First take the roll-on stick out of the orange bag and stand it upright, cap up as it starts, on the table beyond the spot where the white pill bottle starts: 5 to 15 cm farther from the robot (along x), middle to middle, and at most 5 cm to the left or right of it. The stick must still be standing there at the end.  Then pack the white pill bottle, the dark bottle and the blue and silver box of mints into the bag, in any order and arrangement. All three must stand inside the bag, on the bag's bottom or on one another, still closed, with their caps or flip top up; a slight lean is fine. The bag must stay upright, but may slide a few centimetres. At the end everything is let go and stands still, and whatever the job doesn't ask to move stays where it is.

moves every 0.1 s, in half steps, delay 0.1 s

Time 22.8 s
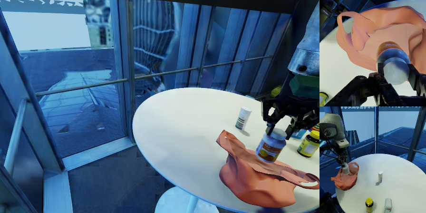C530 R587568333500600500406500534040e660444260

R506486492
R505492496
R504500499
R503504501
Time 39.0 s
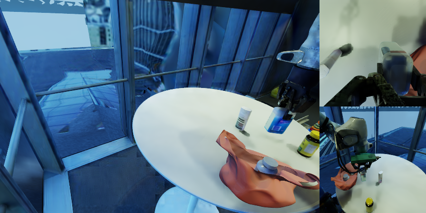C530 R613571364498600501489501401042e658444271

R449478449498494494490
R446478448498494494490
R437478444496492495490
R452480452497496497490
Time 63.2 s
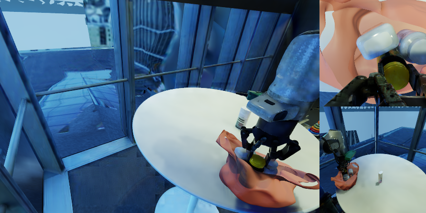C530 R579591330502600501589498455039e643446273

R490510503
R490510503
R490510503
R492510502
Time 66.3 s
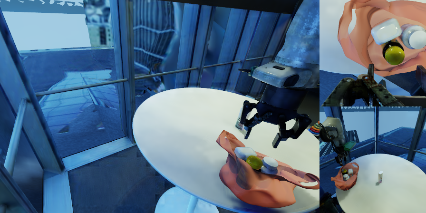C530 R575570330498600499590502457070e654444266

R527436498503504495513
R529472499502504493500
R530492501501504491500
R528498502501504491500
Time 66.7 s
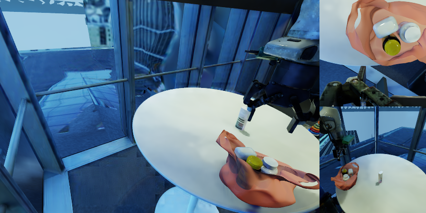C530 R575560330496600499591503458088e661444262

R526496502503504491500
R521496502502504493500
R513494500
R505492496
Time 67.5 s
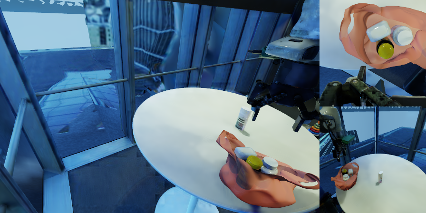C530 R578560330500600500590500456088e662444261

hold
hold
hold
hold
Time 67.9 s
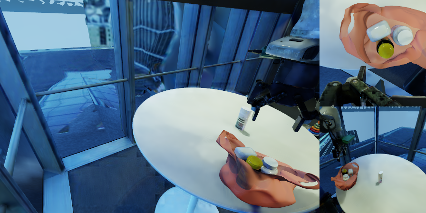C530 R578560330500600500590500456088e662444261

hold
hold
hold
hold
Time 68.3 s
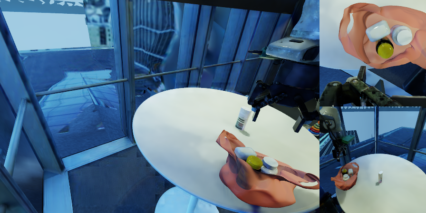C530 R578560330500600499590499456088e662444261

hold
hold
hold
hold
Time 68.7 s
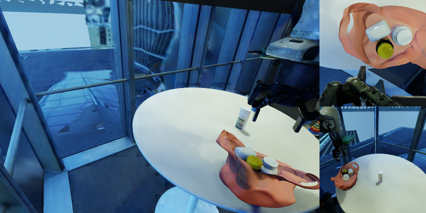C530 R578560330500600499590499456088e662444261

done
